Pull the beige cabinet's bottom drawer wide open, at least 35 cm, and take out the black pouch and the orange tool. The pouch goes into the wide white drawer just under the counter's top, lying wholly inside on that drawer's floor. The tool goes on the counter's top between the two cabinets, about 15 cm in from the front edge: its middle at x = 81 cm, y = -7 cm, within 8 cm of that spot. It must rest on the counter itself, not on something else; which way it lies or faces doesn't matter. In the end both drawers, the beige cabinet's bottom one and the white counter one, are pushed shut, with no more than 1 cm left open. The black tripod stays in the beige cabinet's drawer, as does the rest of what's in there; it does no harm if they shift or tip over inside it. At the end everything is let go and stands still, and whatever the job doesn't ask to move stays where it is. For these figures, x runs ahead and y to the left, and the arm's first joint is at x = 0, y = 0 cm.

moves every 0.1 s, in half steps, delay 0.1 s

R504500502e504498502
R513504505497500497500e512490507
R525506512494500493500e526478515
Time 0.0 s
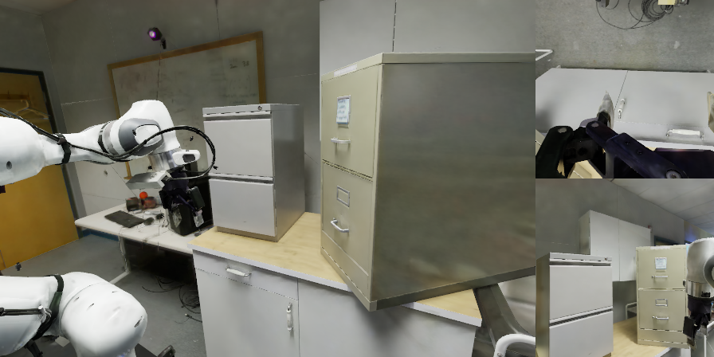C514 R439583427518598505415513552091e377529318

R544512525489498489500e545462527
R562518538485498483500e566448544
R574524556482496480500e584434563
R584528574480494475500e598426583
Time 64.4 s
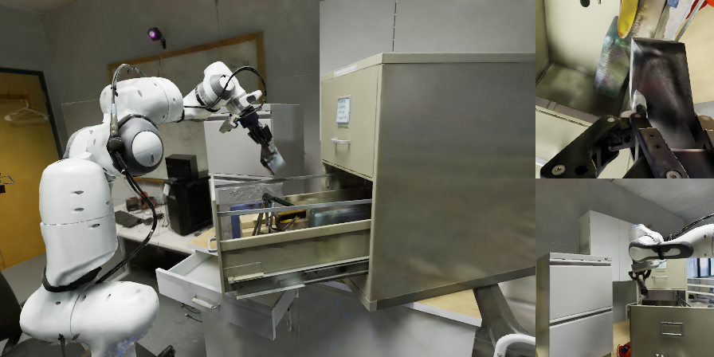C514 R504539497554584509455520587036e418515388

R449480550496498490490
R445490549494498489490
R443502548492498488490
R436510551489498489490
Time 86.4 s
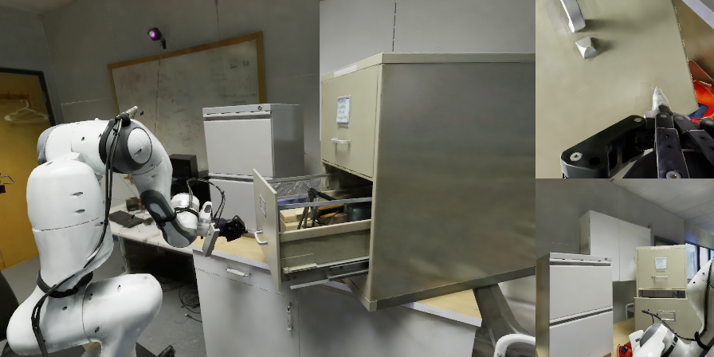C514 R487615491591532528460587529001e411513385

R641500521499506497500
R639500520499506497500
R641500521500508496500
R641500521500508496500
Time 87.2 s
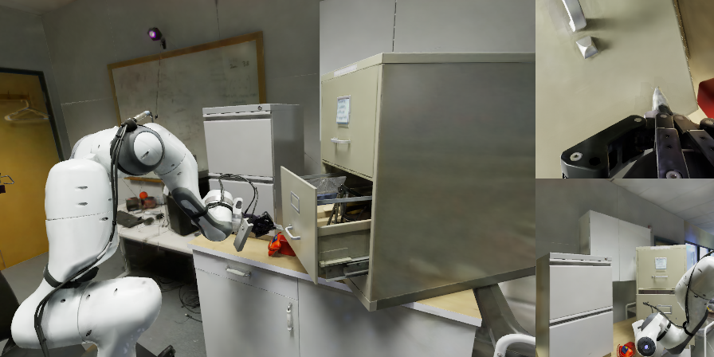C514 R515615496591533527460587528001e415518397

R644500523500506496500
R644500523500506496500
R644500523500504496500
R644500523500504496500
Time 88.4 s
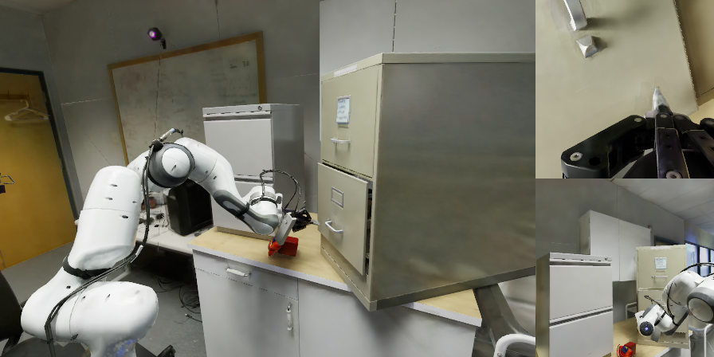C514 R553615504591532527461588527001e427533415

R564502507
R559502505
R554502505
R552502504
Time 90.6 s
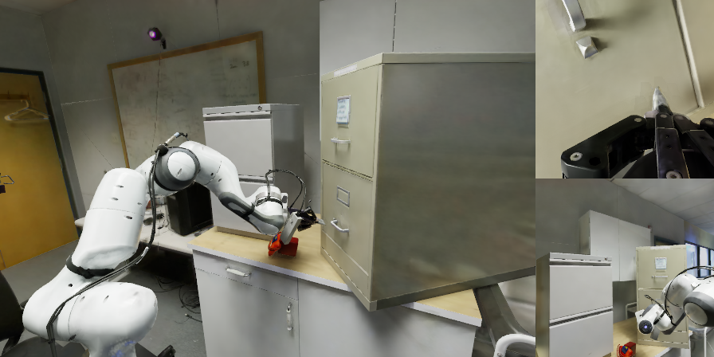C514 R558616505591532526462588528001e429536417

R510502496
R481502488
R451502482
R441502480
R410500482504502506500
R389494485507502509500
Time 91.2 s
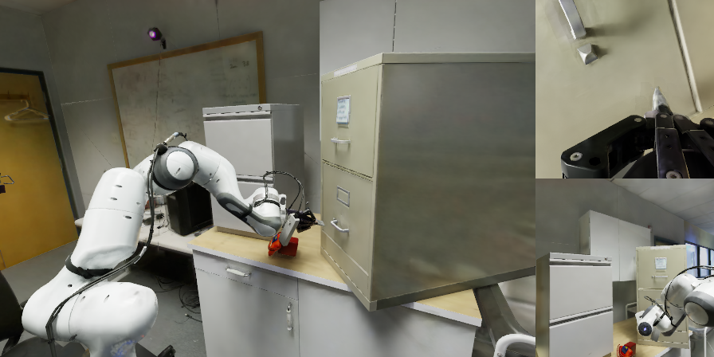C514 R556616503593530523464589529001e428535416

R394492484509500510500
R401488488516508519540
R410486487525516528540
R421482493530522532540
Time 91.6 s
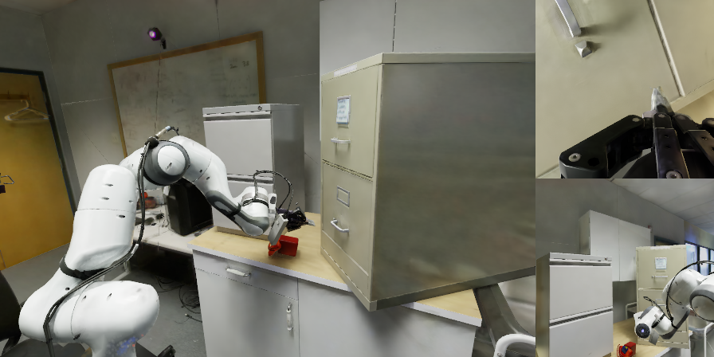C514 R546615503592532521462585536008e423530413

R425478499529524534540
R429478503529526534540
R433480505528526533540
R438480509528528531534
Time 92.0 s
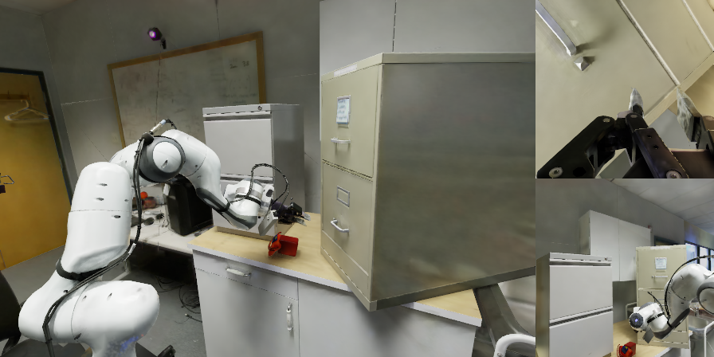C514 R540612502590541515458573554042e422527409

R445478514527528528524
R449478518528530527515
R451480523526530526505
R452486528527532524500
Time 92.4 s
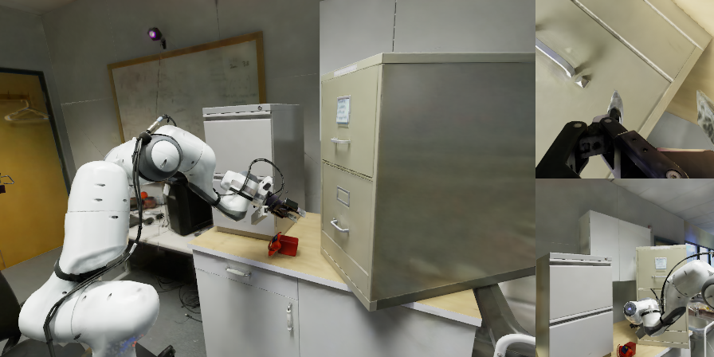C514 R534610502584554505461555574076e421525407

R452490532527532524500
R450498538528534522500
R452508543530534521500
R451520551530536521500
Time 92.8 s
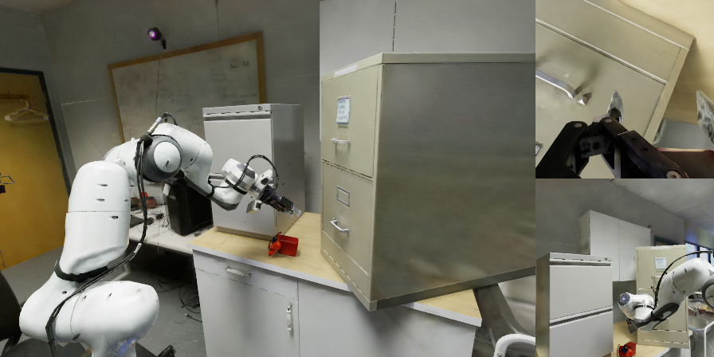C514 R529608504578562498469541586076e421525407

R451530556530538521500
R450540564530538521500
R448546567529538518500
R447552571529538518500
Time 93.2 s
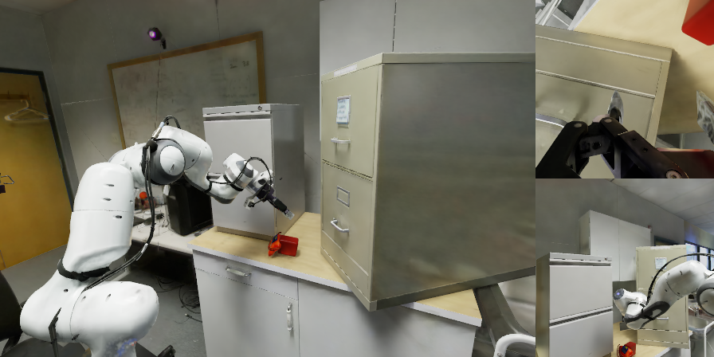C514 R522612508569572494483524595076e422528411

R450554570527534518500
R457546562522528515500
R464538556517522511500
R469530550513518510500
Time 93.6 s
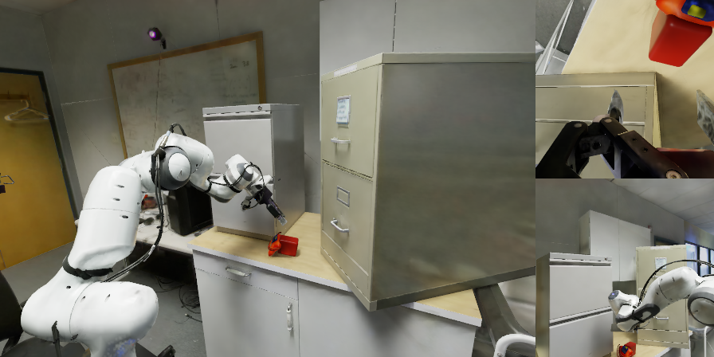C514 R516620515561579492499511599076e423534417

R473524545512514507500
R474520541510510506500
R477516536510508506500
R476512531508508506500
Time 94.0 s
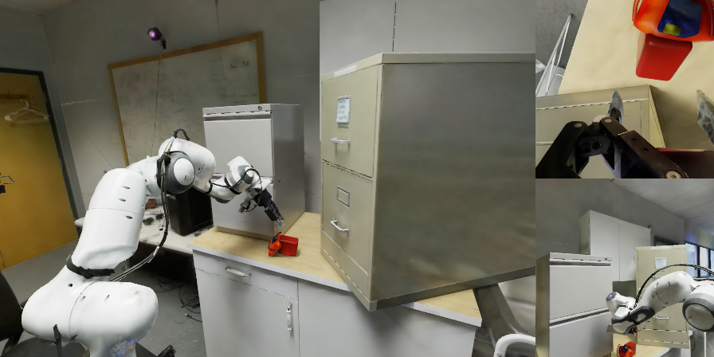C514 R513626520556582492507505600076e424538421

R477510529508508506500
R475508529507506505500
R475510529507506505500
R478508528505504504500
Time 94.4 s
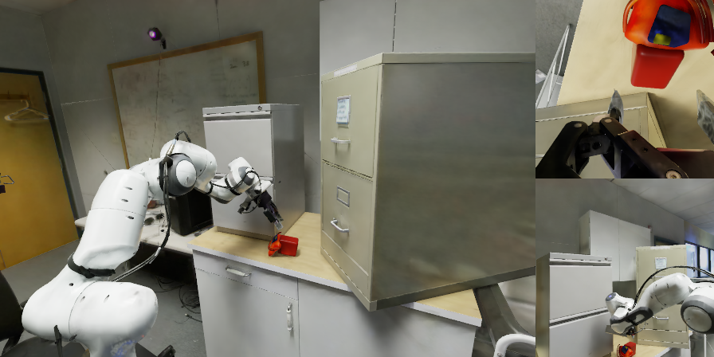C514 R512628521554584492511502599076e424540422

R479504524506502502500
R483500521
R483496519
R483494519
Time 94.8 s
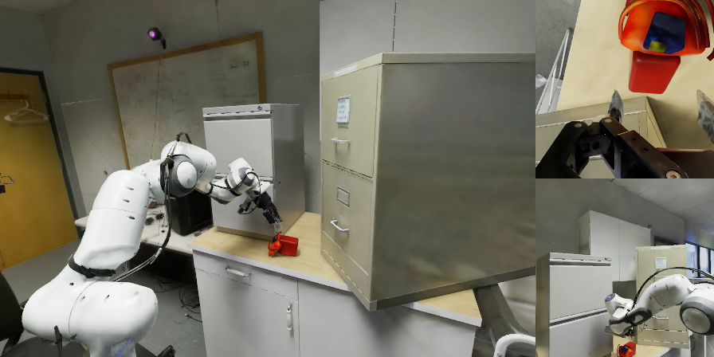C514 R511629522553584492512502599076e424540423

R483494519
R487496516
R491498511
R496500505
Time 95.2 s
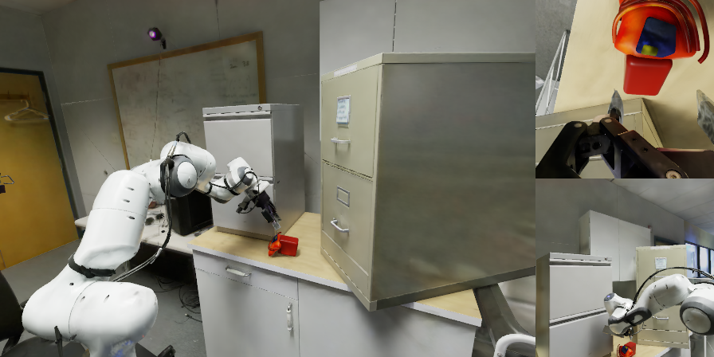C514 R509629524553584494512500599076e424541423

hold
hold
hold
hold
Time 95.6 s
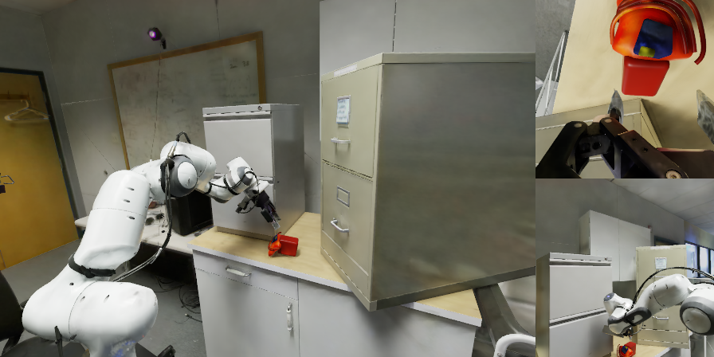C514 R509629525553585494512500599076e424541423

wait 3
R512520496499502502500
R525544493497504501500
R540568493
R548582494498504499500
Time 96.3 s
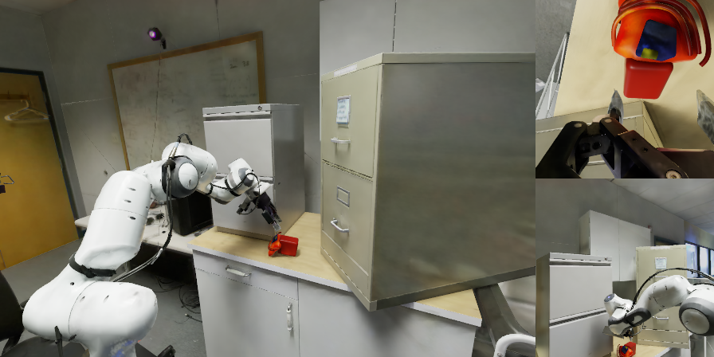C514 R510632524552585492514501599076e425542424

R540568502
R538562507503502499500
R535554510
R528542511
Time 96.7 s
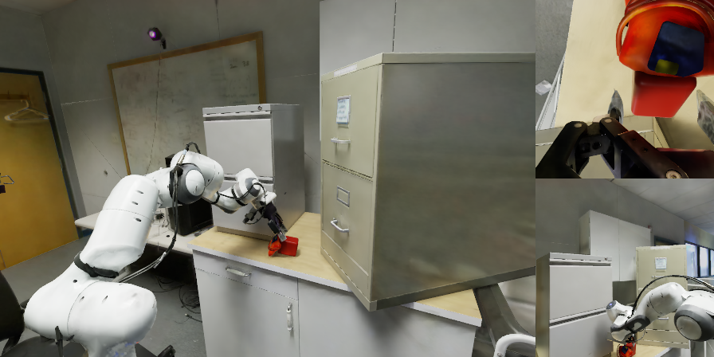C514 R516642521552585489516503599076e428547427

R523532512
R516520513505500498500
R510510513
R505502513505498498460
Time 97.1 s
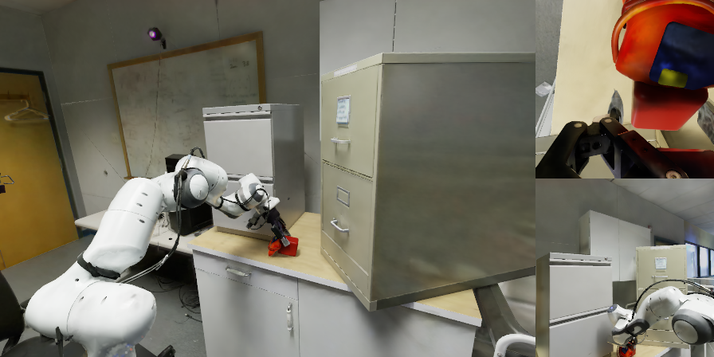C514 R519648521552585488517503598076e430551428

R505498513505498498460
R504498510504498500460
R503500508504498500460
R505502504503498499460
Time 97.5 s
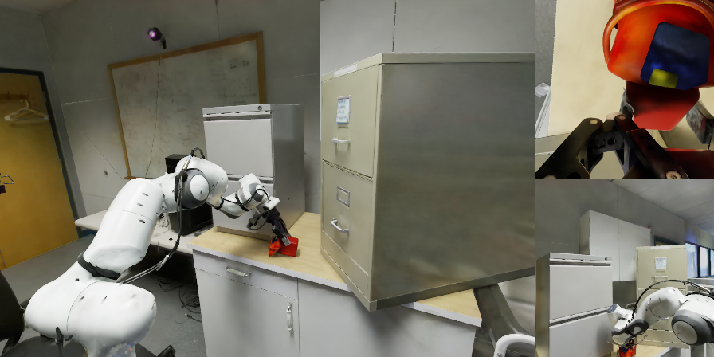C514 R519648522552585489518502598057e430551429

R505502504503498499460
R505502504503498499460
R503502503
hold
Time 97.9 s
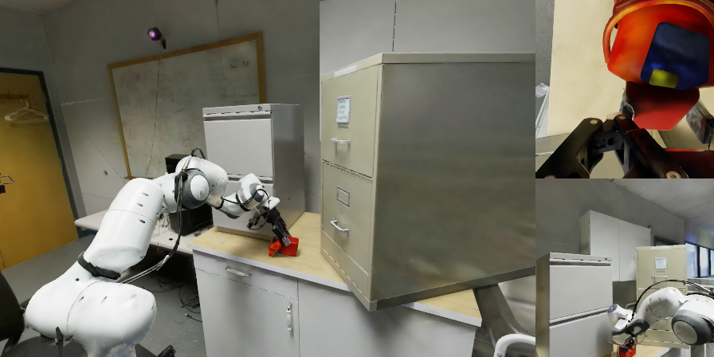C514 R520648522552585490517501598058e430551429

hold
hold
R506484496
R513466495
R540458486
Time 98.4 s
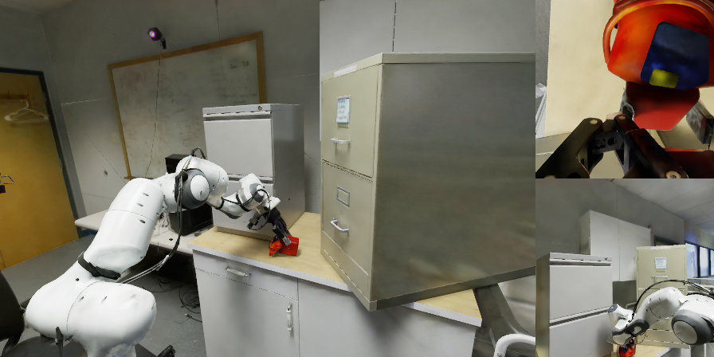C514 R520648523552585491517501599058e430551429

R566452477
R580460474
R583470476
R564484487
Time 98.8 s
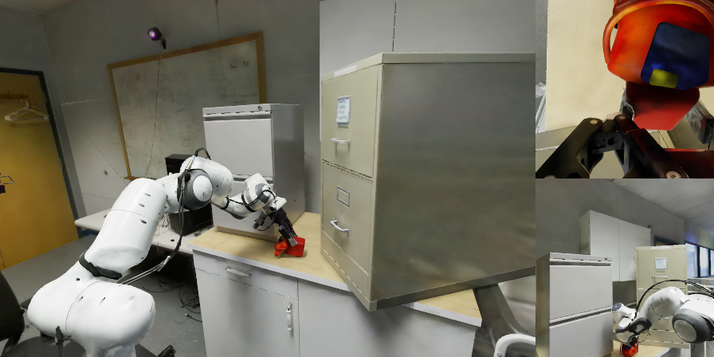C514 R528647519552585491518500598058e434552428

R541496500
R518496509
R504500510
R503500510497496501518
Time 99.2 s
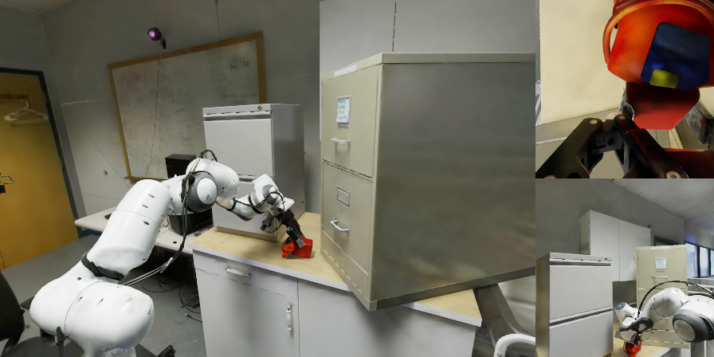C514 R535648517552585491518499598058e437553427

R501500509497496501518
R501500509497496501518
R502500505496498500512
R501498503
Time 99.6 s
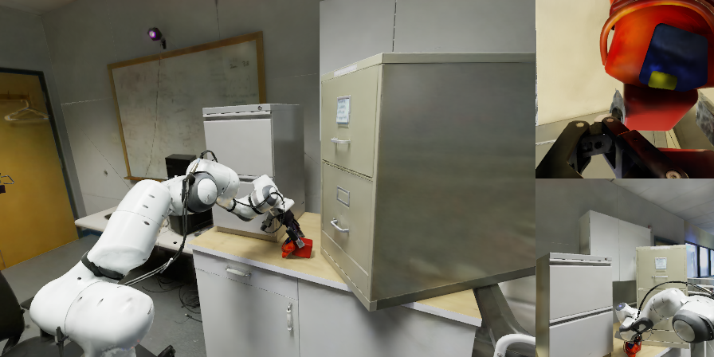C514 R535649518553585492517499598074e437554427

R501494503
R500494500
R497494497
R496498494
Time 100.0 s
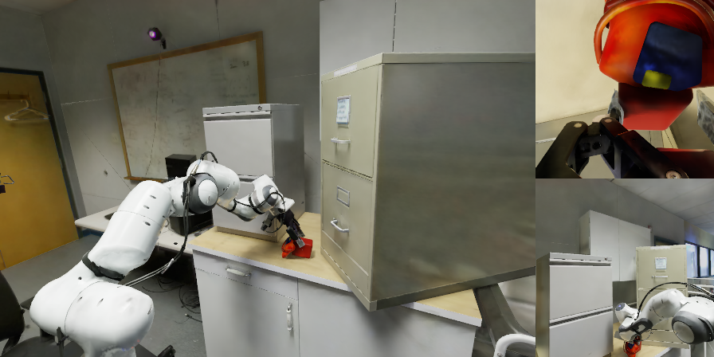C514 R536648519553584492517499599075e437555428

R495500496
R497502497
hold
R488484502
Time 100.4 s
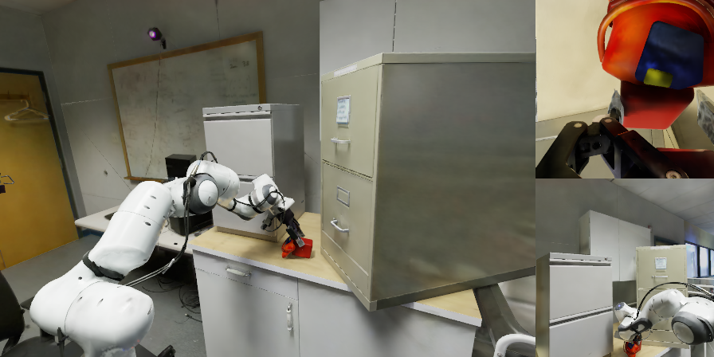C514 R535648518553585490517501599075e437555428

R477466503
R464440504
R449420503
R436400502500500500516
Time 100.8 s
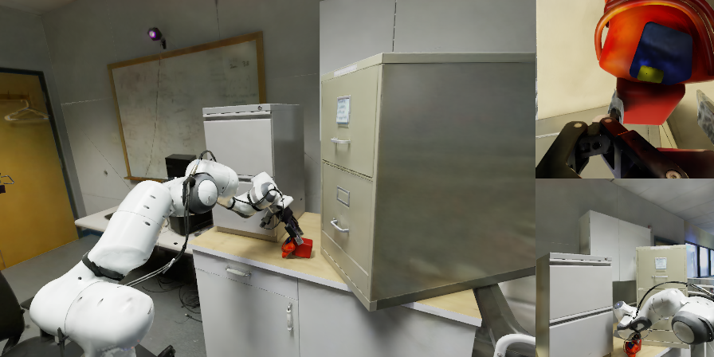C514 R533645520552585490517501599075e436554428

R426388500500500500516
R425388497500500500514
R428394492
R449430483
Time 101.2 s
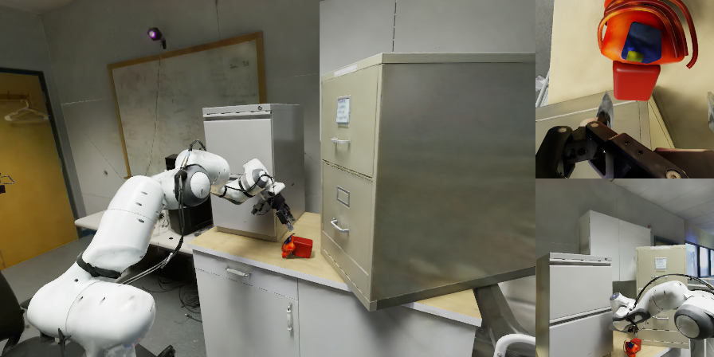C514 R525629523552585491517500599091e432548426

R470462479
R486488477
R495502476
R494502478
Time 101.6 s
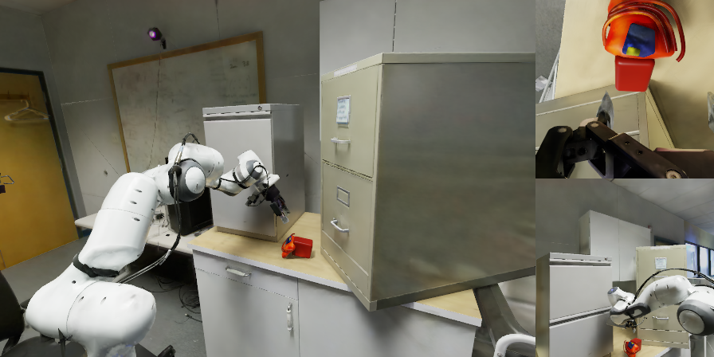C514 R520622523552585491517500599091e430544424

R495500481
R496496483
R495496485
R497500490
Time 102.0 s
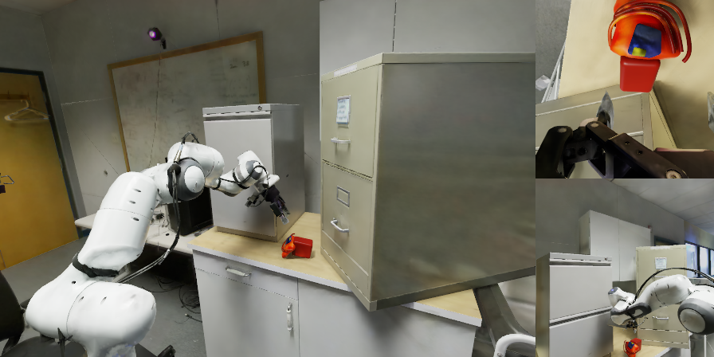C514 R520622521552585490517501599091e429543423

R500504496
R502506501
R503504503
R505502504
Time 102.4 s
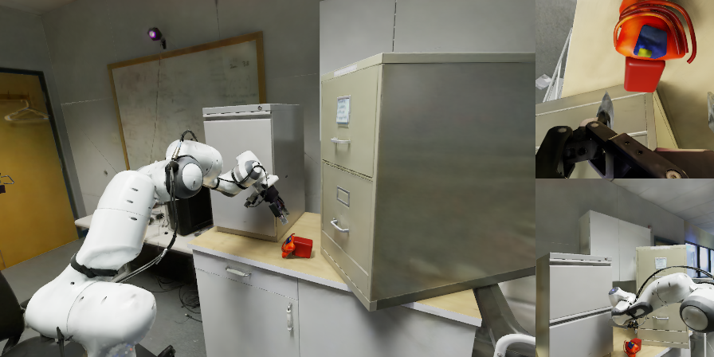C514 R519622520552585490516501599091e429541422

R505500504
R503498503
R503498503
R503498503
R503498503
R503498503
R503498503
R503500503
R503500503
R503500503
R503500503
hold
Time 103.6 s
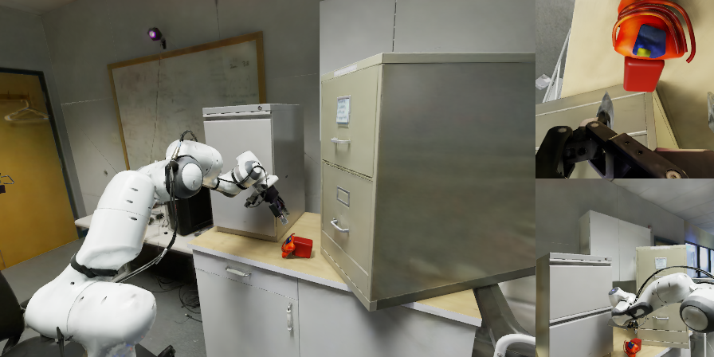C514 R519622520552585491517500599091e428541422

hold
R502504501
R502504501
hold
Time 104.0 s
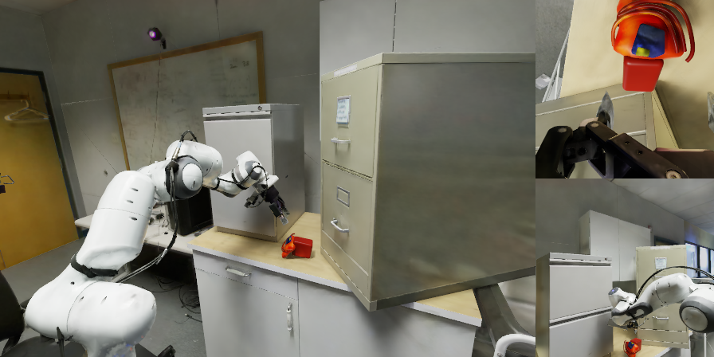C514 R519622521553585491517500599091e429541422

done
